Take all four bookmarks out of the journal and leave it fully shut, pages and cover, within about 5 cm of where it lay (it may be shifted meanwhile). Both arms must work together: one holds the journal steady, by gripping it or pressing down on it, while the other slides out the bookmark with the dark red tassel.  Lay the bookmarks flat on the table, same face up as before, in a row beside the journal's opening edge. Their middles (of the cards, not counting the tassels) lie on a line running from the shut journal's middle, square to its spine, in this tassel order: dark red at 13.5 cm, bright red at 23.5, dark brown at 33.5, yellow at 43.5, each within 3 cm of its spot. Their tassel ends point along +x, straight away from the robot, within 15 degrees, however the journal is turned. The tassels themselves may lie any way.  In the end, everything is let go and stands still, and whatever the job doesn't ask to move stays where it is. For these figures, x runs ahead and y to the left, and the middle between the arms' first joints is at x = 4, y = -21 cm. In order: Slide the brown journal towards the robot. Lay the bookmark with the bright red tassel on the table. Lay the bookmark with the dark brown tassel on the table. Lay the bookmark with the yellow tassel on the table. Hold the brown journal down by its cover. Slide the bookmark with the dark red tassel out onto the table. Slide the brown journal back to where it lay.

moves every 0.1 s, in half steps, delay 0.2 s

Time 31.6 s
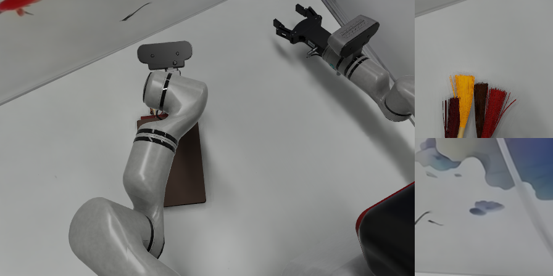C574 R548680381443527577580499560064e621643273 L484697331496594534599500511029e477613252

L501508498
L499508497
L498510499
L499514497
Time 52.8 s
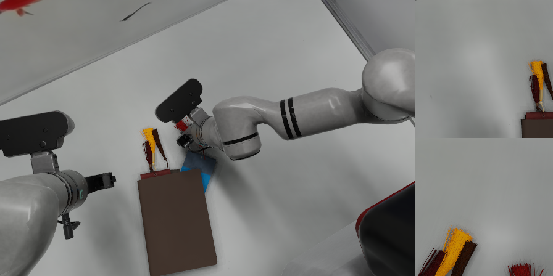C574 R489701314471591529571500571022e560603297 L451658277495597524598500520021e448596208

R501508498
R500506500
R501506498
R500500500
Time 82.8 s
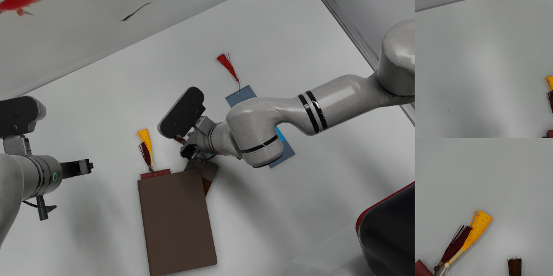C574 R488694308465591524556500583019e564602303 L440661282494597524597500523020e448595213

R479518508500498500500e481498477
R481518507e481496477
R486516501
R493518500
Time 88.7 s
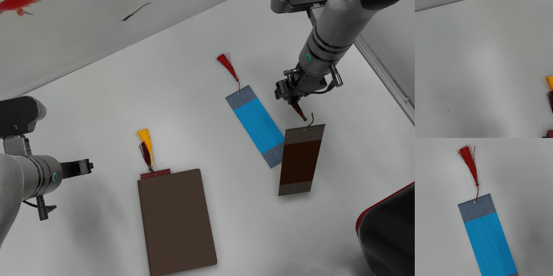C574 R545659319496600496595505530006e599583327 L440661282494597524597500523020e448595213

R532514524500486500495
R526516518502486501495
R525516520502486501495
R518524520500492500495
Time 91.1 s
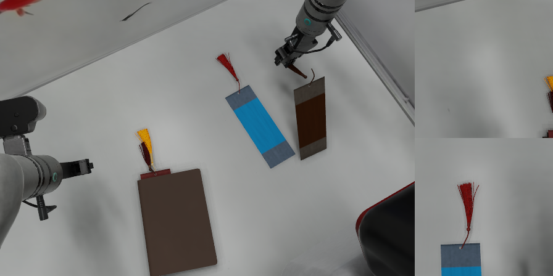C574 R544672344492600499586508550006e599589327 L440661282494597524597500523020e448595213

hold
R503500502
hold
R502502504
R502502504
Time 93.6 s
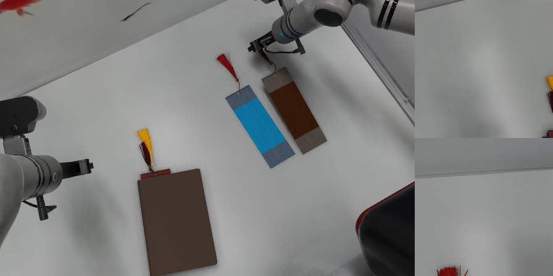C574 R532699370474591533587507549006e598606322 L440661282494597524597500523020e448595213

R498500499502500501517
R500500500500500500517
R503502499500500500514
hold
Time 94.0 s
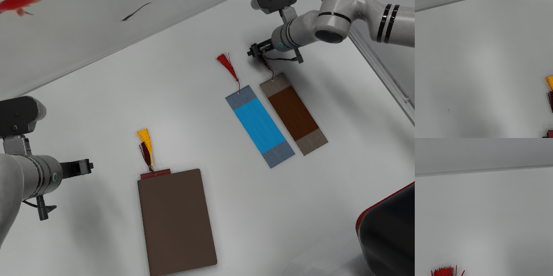C574 R532701369473590534587507549018e599608321 L440661282494597524597500523020e448595213

hold
hold
hold
R501470498
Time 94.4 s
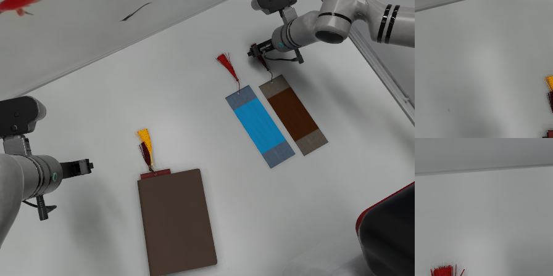C574 R532700369473590534587507549021e601606322 L440661282494597524597500523020e448595213

R502440497
R509416477503494495500
R519408453504488490500
R520416449505486489500
R521426459504490490500
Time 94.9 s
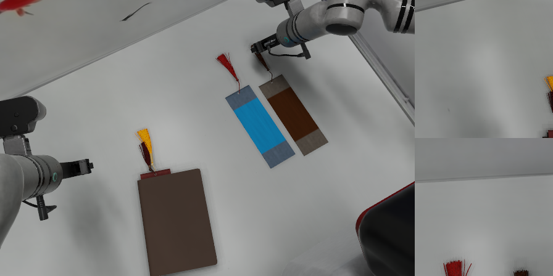C574 R534687362475591533585505553021e604601324 L440661282494597524597500523020e448595213

R509458477503494495500
R504484498
R503500499
hold
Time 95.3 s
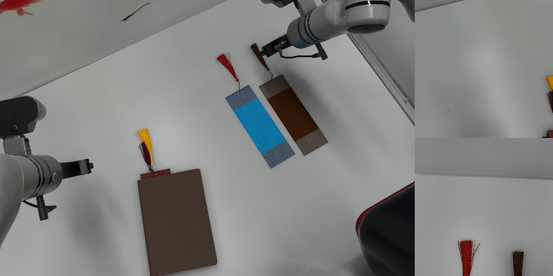C574 R536678357477591534583500556021e607594327 L440661282494597524597500523020e448595213

hold
hold
L510514511499500497500e503508511
L537550535496496495500e511530540
L576592563494494494500e528552573
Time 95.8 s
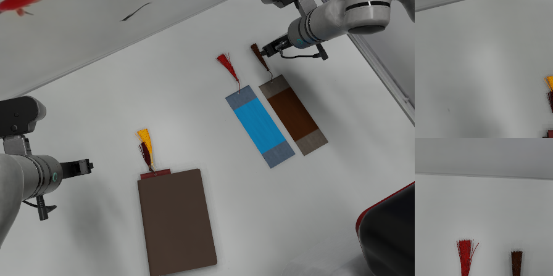C574 R537678357477591534583500556021e607594327 L441663284495597523597500524020e450598217

L613614584494500494500e544566593
L628612581492506498500e557562598
L622590568494510501500e560550586
L588556545498508503500e544532555
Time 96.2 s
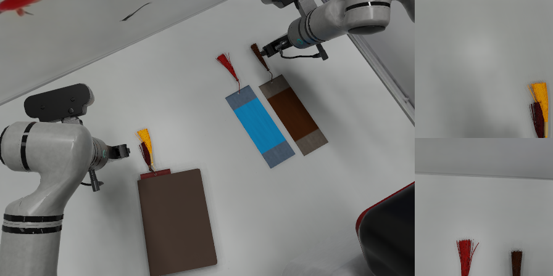C574 R537678357477591534583500556021e607594327 L461685297496598517597499526020e456606229

L540522520e520512524
L507504507
L496500502
hold
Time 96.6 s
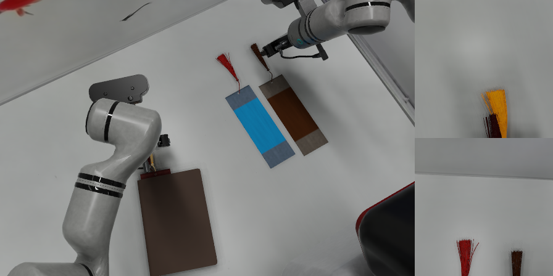C574 R537678357477591534583500556021e607594327 L469689301496599517597500523020e461610237

hold
L494506510500498500500
L490512520502496501500
L491514525503494499500
L493516524503494499500
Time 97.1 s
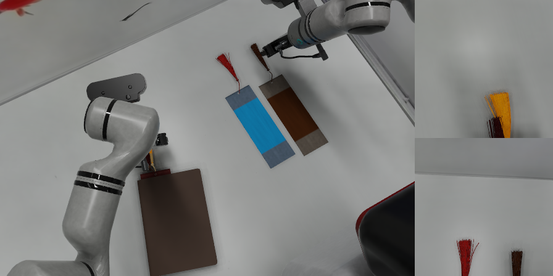C574 R537678357477591534583500556021e607594327 L468691303495598517597501525020e462610238

L494512517
L497510517502498501500
L494512517502496501500
L494512517
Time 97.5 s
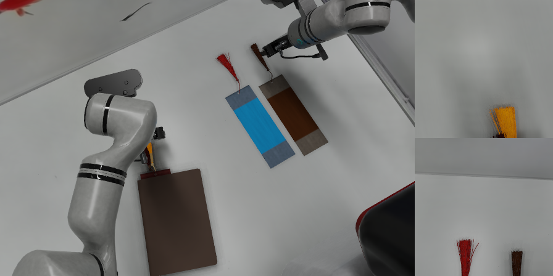C574 R537678357477591534583500556021e607594327 L466693307494598518596500528020e464611240

L495510516502496501500
L495510516
L496510514503498499500
L497508512
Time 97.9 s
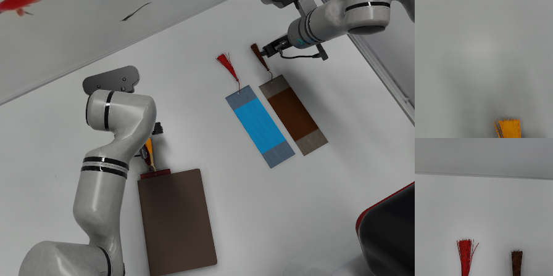C574 R537678357477591534583500556021e607594327 L464696310493598519595500531020e465611242

L499508509
L501510506500498500500
L501510506
L501510506
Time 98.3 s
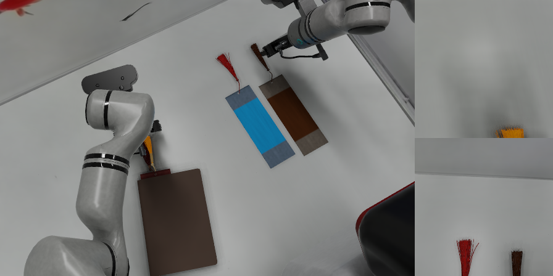C574 R537678357477591534583500556021e607594327 L463698311493598520595500532020e467612243

L501508506
L502508504
L500508504
L500510504
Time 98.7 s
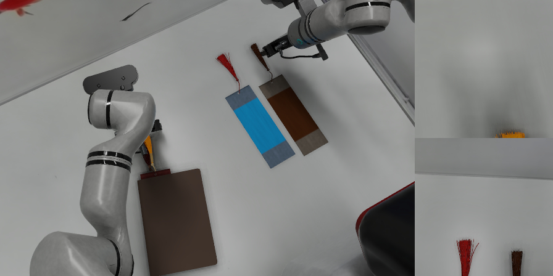C574 R537678357477591534583500556021e607594327 L463700312493598520595500533020e468612244

L500510504
L502508504
L502506501
L502508501
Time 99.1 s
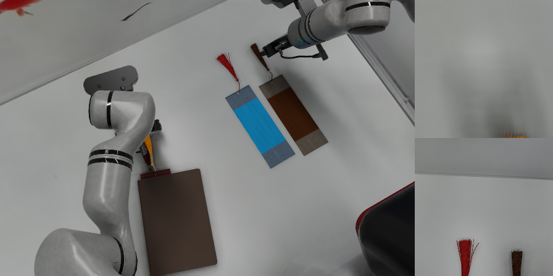C574 R537678357477591534583500556021e607594327 L463701313493598519595500533020e469613245

L502508501500500500492
L503504499500500500492
L503502499500500500482
L500504500500500500486
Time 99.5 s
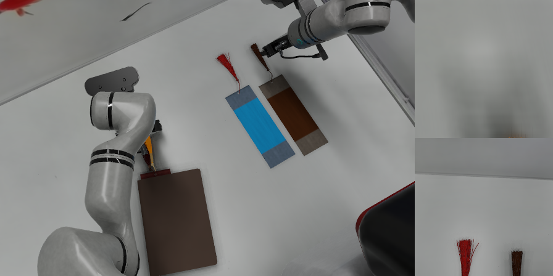C574 R537678357477591534583500556021e607594327 L463702313493598520595500532011e469613245

L501504498500500500492
L501504498500500500492
L501504498500500500492
L501504498
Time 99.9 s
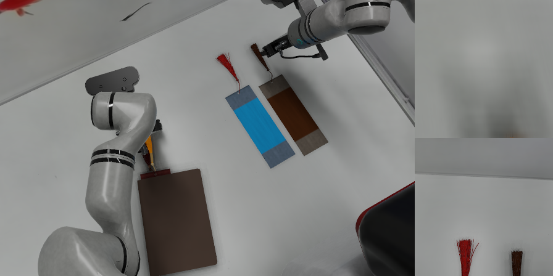C574 R537678357477591534583500556021e607594327 L463702313493598520595500532008e469613245

L502504497
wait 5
L501500498502500501492
L501496498506500501492
L512498500
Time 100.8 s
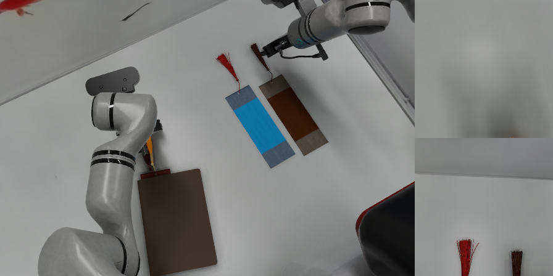C574 R537678357477591534583500556021e607594327 L463702313492598521595501532008e469614244

L518500504
L528500508
L530498509
L529498511498494499493
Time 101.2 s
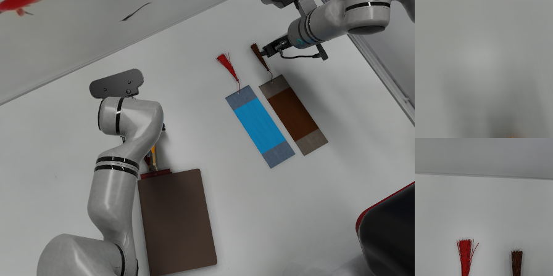C574 R537678357477591534583500556021e607594327 L467702314492597523594500533008e469615244

L529500511498488499493
L533500511500488500494
L526500507500492500500
L516498508500482500500
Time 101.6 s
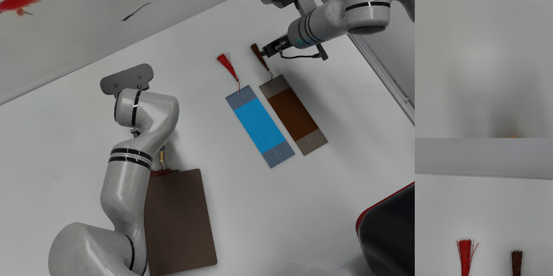C574 R537678357477591534583500556021e607594327 L471702316490597522592500540000e472615246

L509498508500468500500
L500500500500500500500
L500500500500500500500
L495500497500488500500
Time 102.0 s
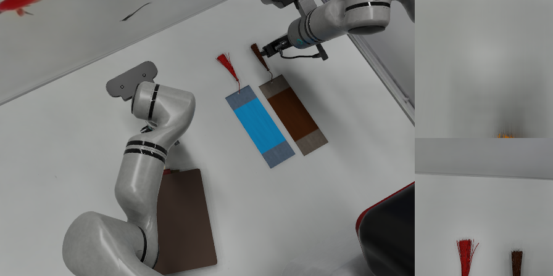C574 R537678357477591534583500556021e607594327 L474702317488597521588500547000e475615249

hold
hold
hold
L502494501500500500520
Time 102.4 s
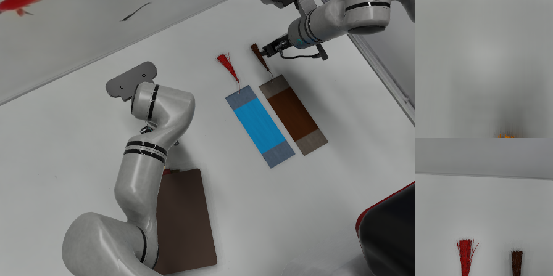C574 R537678357477591534583500556021e607594327 L473702317487597520586500552001e474615248

L502488501500500500520
L501468494500504500520
L499454483498510499508
L496466476498514499500
L493484470497514498500
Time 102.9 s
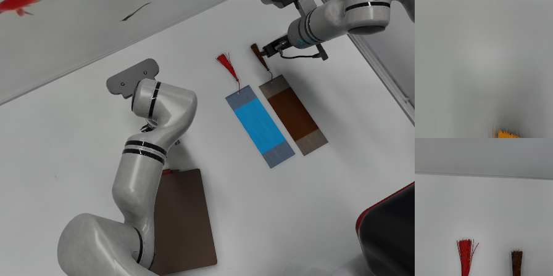C574 R537678357477591534583500556021e607594327 L474696316489597521588500548023e472614247

L497492467497514498500
L496492472497514498500
L497496482498508499500
L496496483497508501500
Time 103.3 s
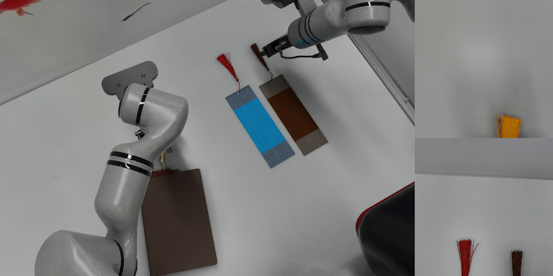C574 R537678357477591534583500556021e607594327 L474693311492598520593500537023e468613243

L500496481497512501500
L499494478498510499500
L499496478498508499500
L498496480498508499500
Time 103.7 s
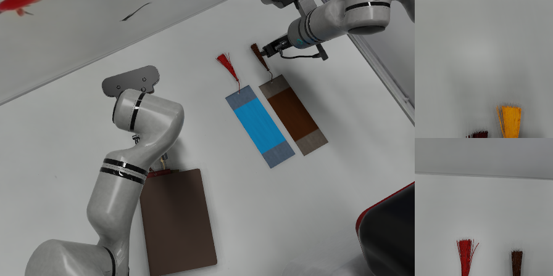C574 R537678357477591534583500556021e607594327 L474692307493598520595500531023e465613241

L499496483497508498500
L497498486498506499500
L497496489498506499500
L498498487498506499500
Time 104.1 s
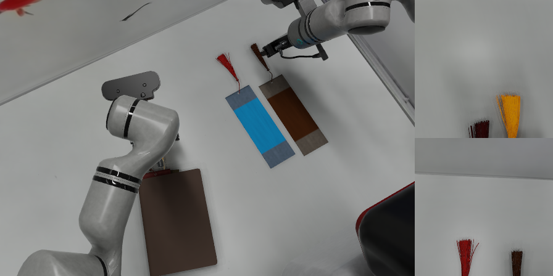C574 R537678357477591534583500556021e607594327 L474691304495598519597500524023e463612238

L500496488498506499500
L500498488
L500498488500504500500
L498498487498506499500
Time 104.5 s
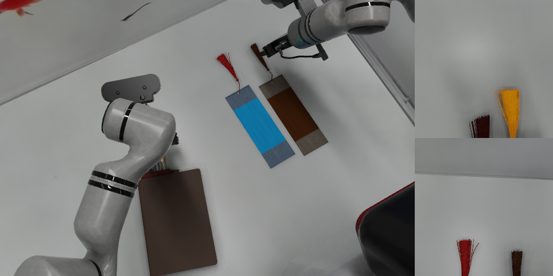C574 R537678357477591534583500556021e607594327 L474691302496598518598500521023e462612237

L498498487498506499500
L497496489498504499500
L500496488498506499500
L500496488498506499500
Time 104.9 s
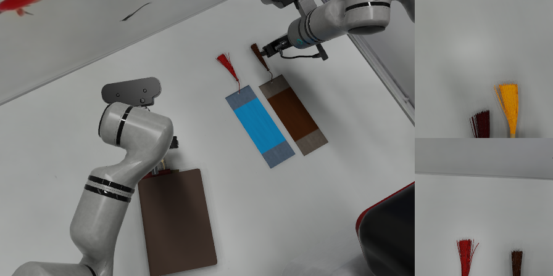C574 R537678357477591534583500556021e607594327 L474690300497598518599500516023e461611236

L498498487498506499500
L498498492
L499500494
hold
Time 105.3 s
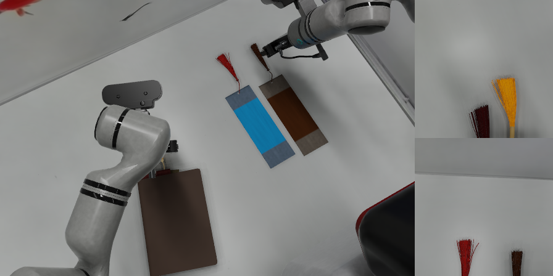C574 R537678357477591534583500556021e607594327 L474690299498599517599500513023e461611235

hold
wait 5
L500506512502498501500
L499512521502496501500
L500514526502496501500
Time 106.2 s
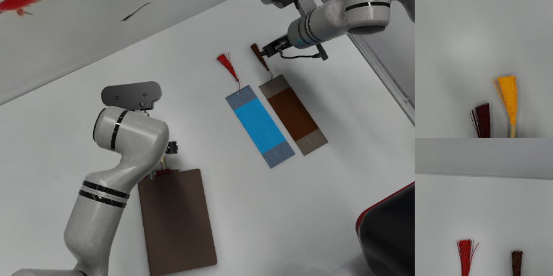C574 R537678357477591534583500556021e607594327 L474690299498598517599500514023e461611235

L502514527503496502500
L502510520
L501510517502498501500
L498510518
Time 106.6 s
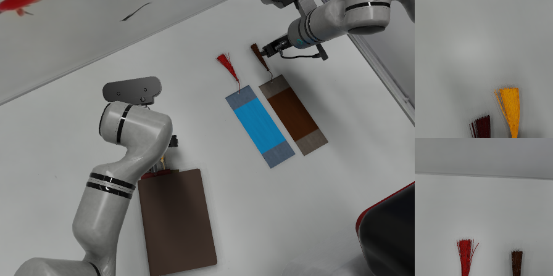C574 R537678357477591534583500556021e607594327 L474693303497598518599500517023e463612237

L500510519503498499500
L501510517
L501508514502498501500
L501506514
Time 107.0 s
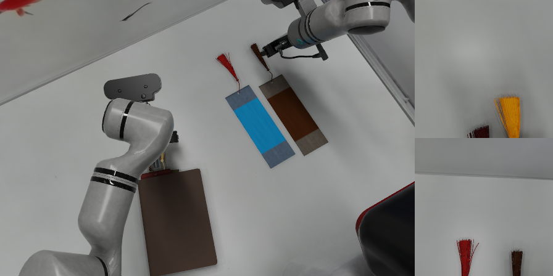C574 R537678357477591534583500556021e607594327 L473695306497598519598500519023e465613239

L501506514
L500508512502498501500
L501504510
L501506506
